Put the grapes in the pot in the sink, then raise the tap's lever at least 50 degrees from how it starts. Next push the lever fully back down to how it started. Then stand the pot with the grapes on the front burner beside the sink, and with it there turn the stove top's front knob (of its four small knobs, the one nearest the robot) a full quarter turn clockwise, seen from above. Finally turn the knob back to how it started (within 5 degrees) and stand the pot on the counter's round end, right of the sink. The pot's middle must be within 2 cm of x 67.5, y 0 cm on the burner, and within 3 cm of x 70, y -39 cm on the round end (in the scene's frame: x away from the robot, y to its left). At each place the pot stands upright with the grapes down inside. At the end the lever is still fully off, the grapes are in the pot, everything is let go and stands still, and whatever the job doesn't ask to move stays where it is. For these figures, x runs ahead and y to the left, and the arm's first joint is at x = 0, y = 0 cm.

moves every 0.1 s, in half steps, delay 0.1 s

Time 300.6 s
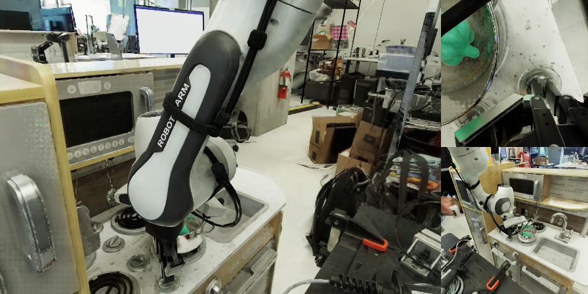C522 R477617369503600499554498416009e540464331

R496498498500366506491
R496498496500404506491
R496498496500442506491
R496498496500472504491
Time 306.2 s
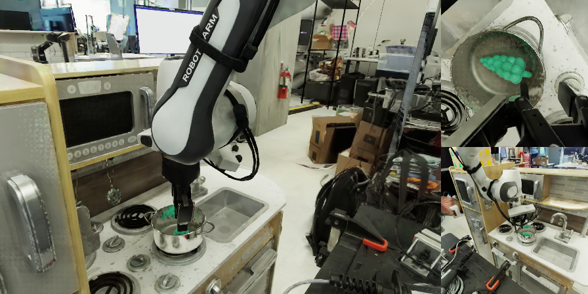C522 R482595386499600508527508404036e547448330

R508492496
R510492496
R510494494
R508496494
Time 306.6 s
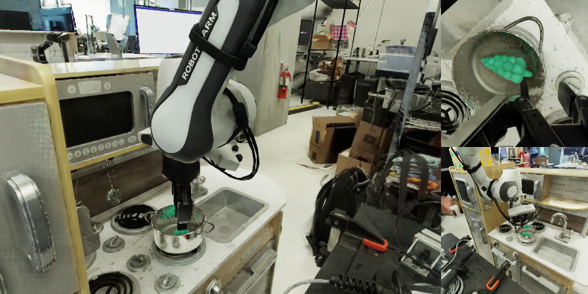C522 R482594386498600508525508404036e547448330

R506498494
R504500496
hold
hold
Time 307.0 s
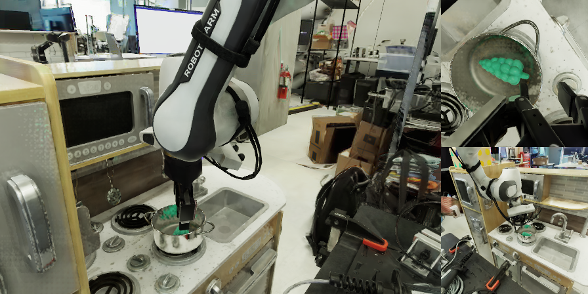C522 R483594385499600508525508404036e547447329

hold
hold
hold
hold
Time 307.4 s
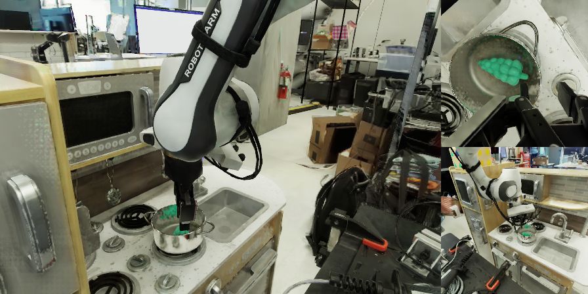C522 R483594385499600508525508404036e547447329

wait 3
R492518502
R488534504
R486536504
R486546504
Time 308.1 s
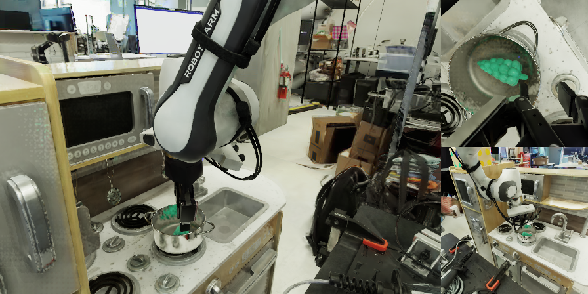C522 R483594385499600507526507404036e547447330

R484550506
R482550506
R482542506
R484536506
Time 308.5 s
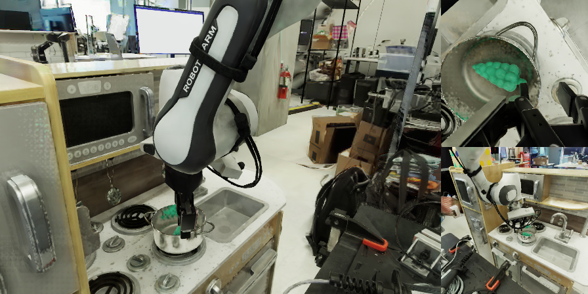C522 R483599385500600507526507404036e546450330

R484534506
R486532506
R486534504
R486536504
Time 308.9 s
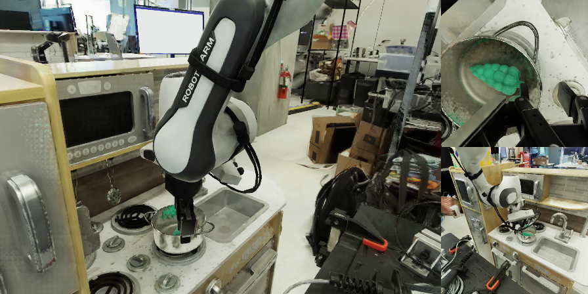C522 R483601385500600507526507404036e545453331

R486532504
R486526504
R484520506
R484516506
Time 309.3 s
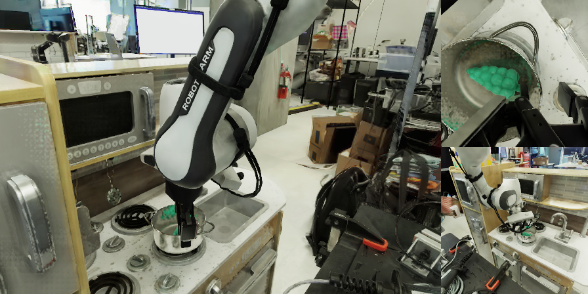C522 R484604385500600508527507404036e544454331

R484516506
R486516504
R488516504
R492512504
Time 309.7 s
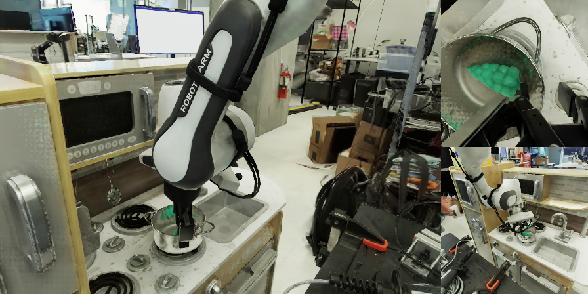C522 R482605385499600508527508404036e544455331

R496508504
hold
hold
R502496500
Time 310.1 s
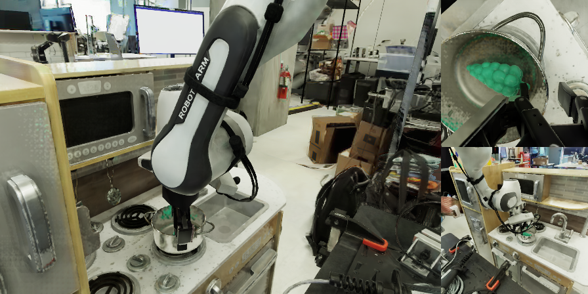C522 R481607385499600508526508404036e543457332

R502496500
R502496498
R502496498
R502496498
R502496498
R504496498
R504496498
R504496498500500500464
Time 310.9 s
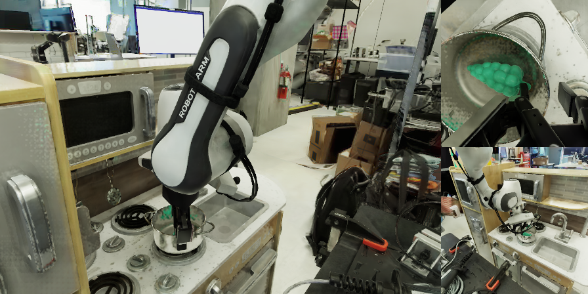C522 R481607385498600508526508404036e543457332

R504496498500500500464
R504496498500500500468
R504496498500500500478
R504496498500500500488
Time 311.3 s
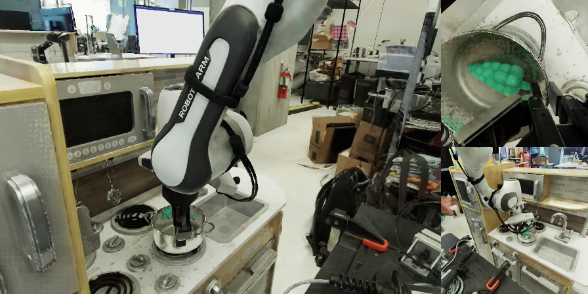C522 R481606386498600508525508404009e543457332

R504498498500500500494
R502498498500500500494
R500498500500500500494
hold
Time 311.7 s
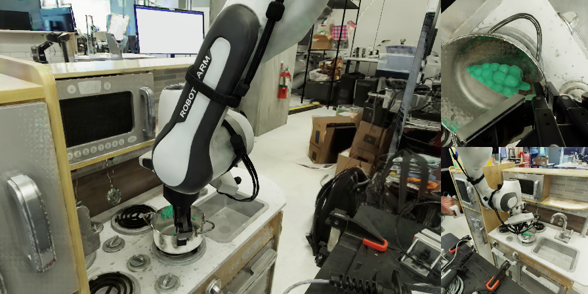C522 R482606385498600508525508404006e544457332

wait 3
R516468520
R532436538
R548440560
R562454572
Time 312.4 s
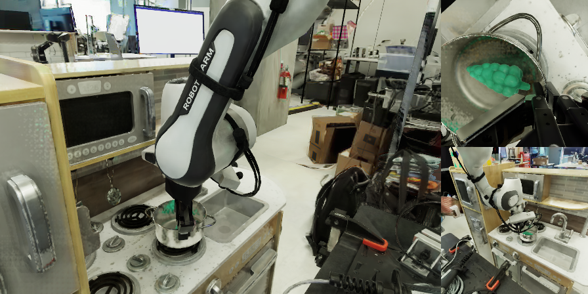C522 R483603389497600509524509403006e546455333

R570478572496496498494
R556496550496494496494
R552504548494494496494
R548506550496494496494
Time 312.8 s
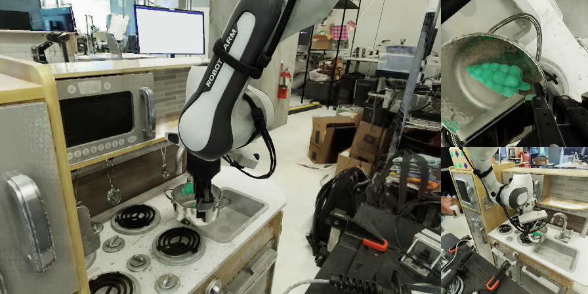C522 R492598400497600509523510403006e552451338

R550506558496494496494
R540504550496496496494
R540504556496496496494
R540506562496494498494
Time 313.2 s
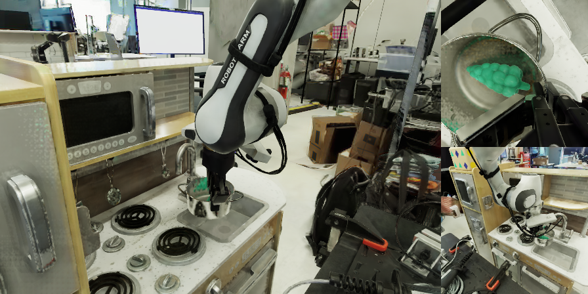C522 R500598409497600509523510403006e555451343

R544508570496494498494
R536510558496494498494
R538512562496496496494
R538516566494496496494
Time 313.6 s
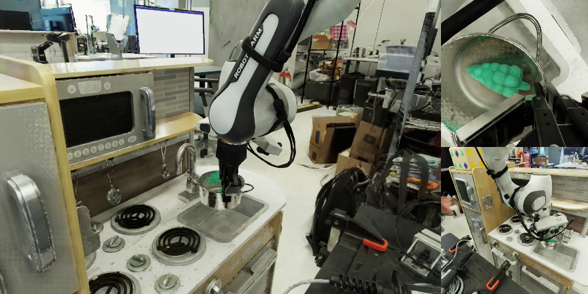C522 R508597418497599510523510403006e560451347

R542518574494494496494
R530518562496494498494
R534520566496494498494
R536520568496494498494
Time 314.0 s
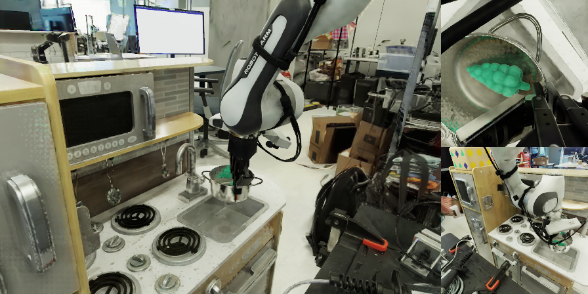C522 R515596427497600509523510403006e564453351

R542520574496494498494
R532520562496496498494
R534520566496496498494
R536522568494494498494
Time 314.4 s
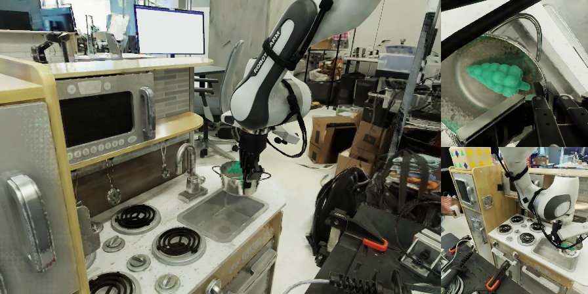C522 R522596436497599510523510403006e568455355

R540520576494494498494
R530520564496494498494
R532522568496496498494
R534522570496494498494
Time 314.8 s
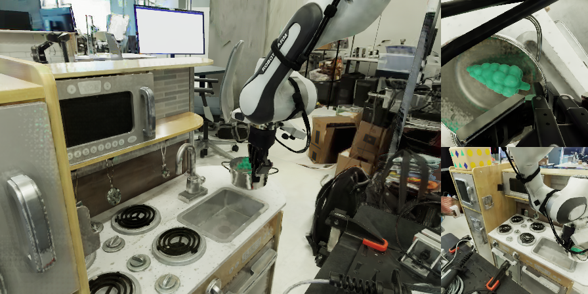C522 R529596446497600509523510403006e572458359

R538522576496494498494
R530522564496494498494
R532528564496494498494
R528534560494494498494
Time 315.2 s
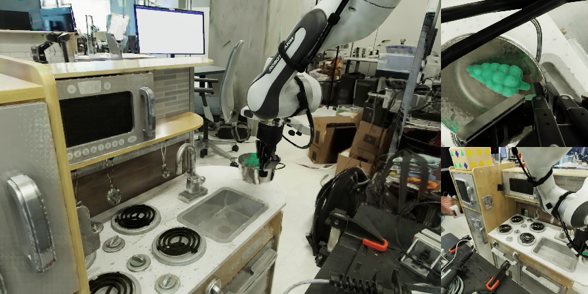C522 R536597455498600509523510403006e576463362

R518534548494494500494
R508546538496494500494
R500556526496494500494
R494560518496494500494
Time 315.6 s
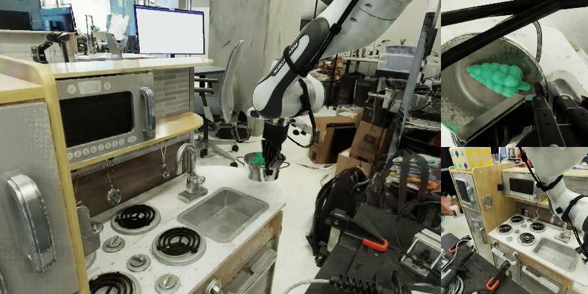C522 R541599461498600509523509403006e578468365

R490550512496494500494
R490544510496494500494
R490538508496494500494
R490536508496494498494
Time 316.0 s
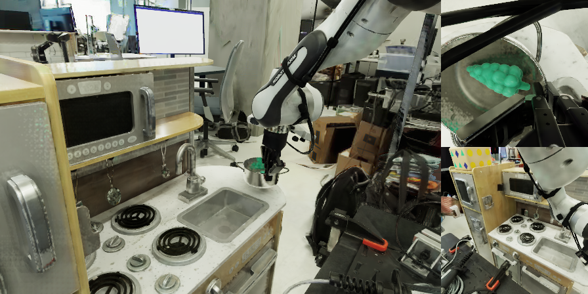C522 R541604462498600509523509403006e578473366

R492538506496494498494
R492538504496494498494
R492538504496494498494
R492536504496494500494
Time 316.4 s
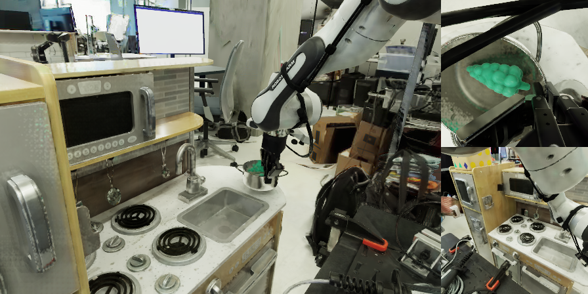C522 R541607463498600509524509403006e578476367

R492530504496496500494
R492524504496496500494
R492520502496496500494
R492516502496494500494
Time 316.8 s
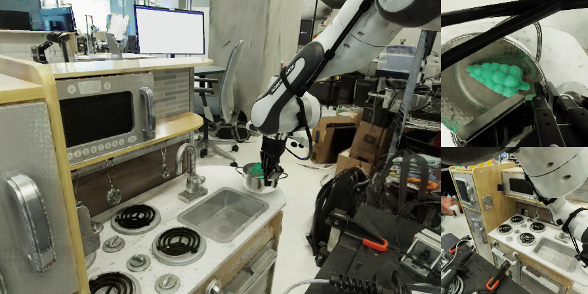C522 R541609463498600509524509403006e578478367

R492516500496494498494
R492516500496494498494
R492514502
R492510506
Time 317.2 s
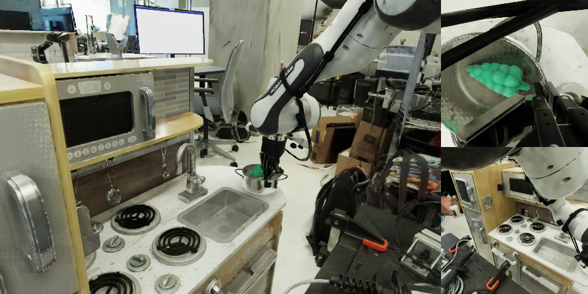C522 R541610463498600507525508403006e578480367

R494504506
R496504502
R498504498
R498504496
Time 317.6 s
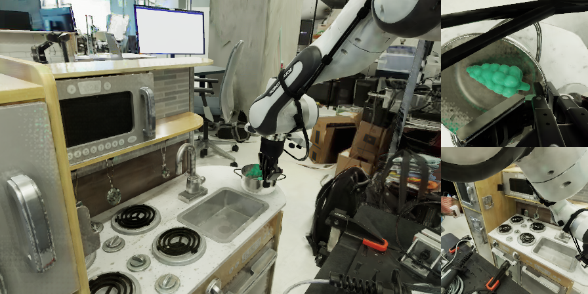C522 R540611464498600507526507404006e578482367

R500504494
R500504494
R500502494
R502502494
R502502494
R502502496
R502502496
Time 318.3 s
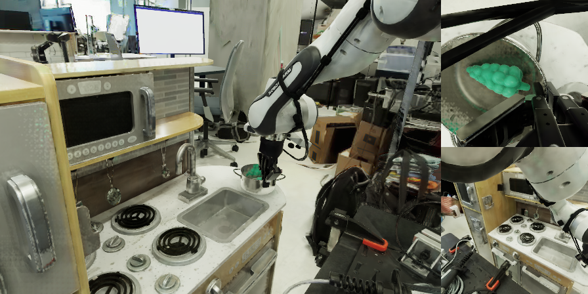C522 R540611464498600507526508404006e578482367

R502502496
R502502496
R502502496500502500524
R502502496500500500524
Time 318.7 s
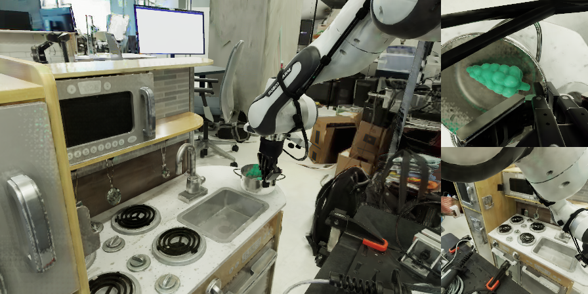C522 R540611464498600507526508404007e578482367

R502502496500500500523
R500494506502500502513
R500484514
R498482514
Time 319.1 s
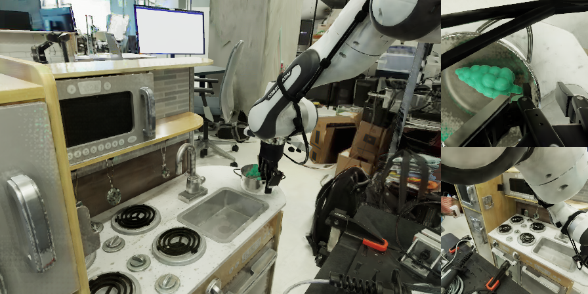C522 R540613461499600506526506404030e577482367

R498484514
R498486510
R500492506
hold
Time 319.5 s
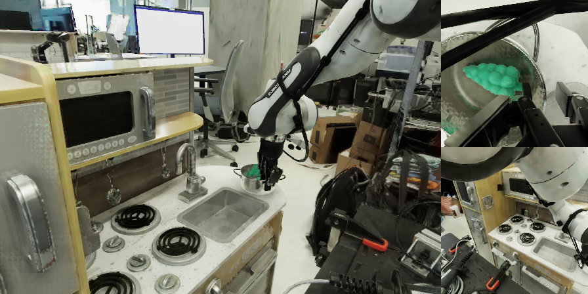C522 R540612463498600507526507404030e577482367

hold
R502504498
R500466496
R498430496
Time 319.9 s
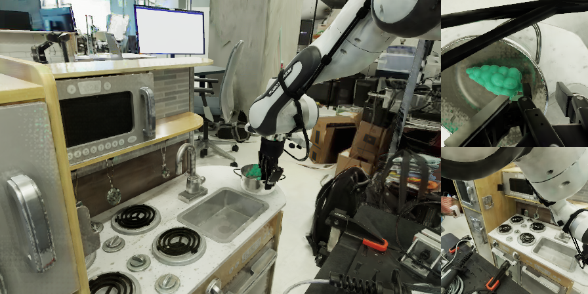C522 R541611464498600508526508404030e578480367

R502400482
R510380466
R520378442
R528382424
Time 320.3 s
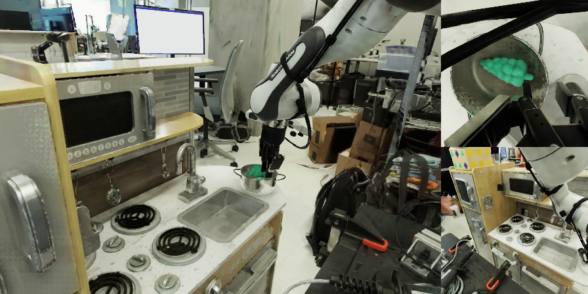C522 R540599465497600509526510404030e578471366

R524418430
R518452444
R510480460
R506498474
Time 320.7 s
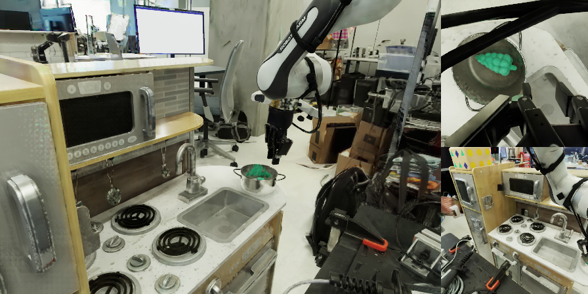C522 R543586458498600508526508404030e580457362

R502504484
R502502490
R500498496
R500494500
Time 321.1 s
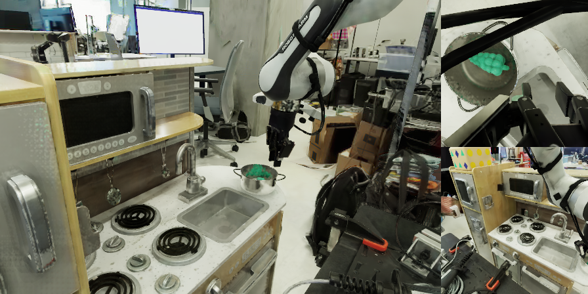C522 R544587456498600507526508404030e580455361

R500494502
R500496502
hold
hold
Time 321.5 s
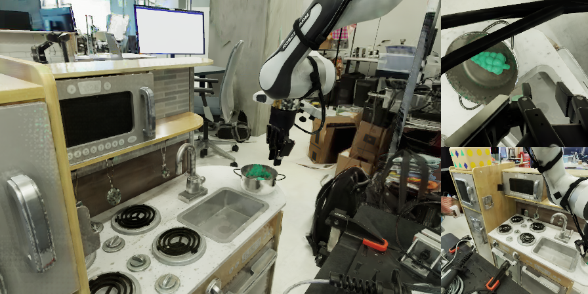C522 R543586456497600507526508404030e581454361

hold
hold
hold
hold
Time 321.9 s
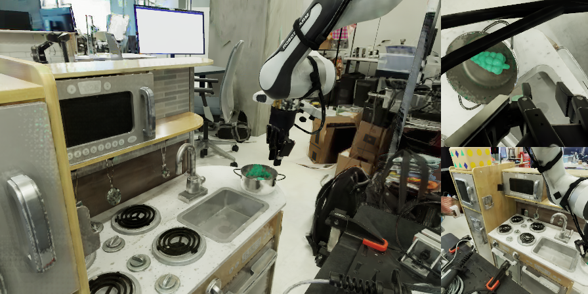C522 R543586456497600507526508404030e581454361

hold
hold
hold
hold
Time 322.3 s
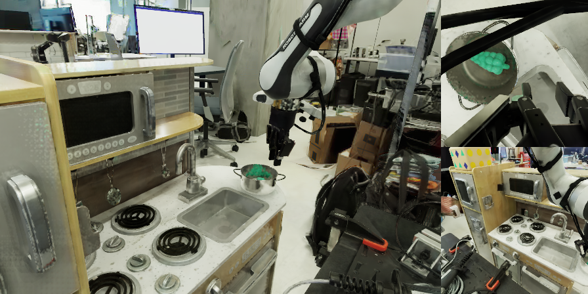C522 R544586456497600507526508404030e581454361

hold
hold
hold
hold
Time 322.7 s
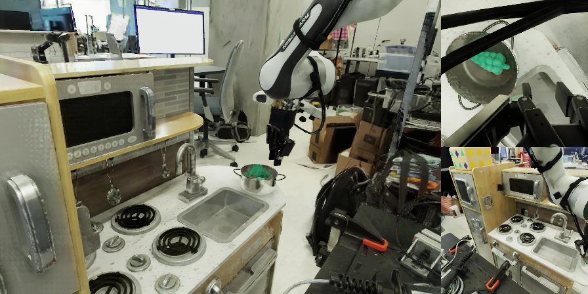C522 R544586456497600507526508404030e581454361

done
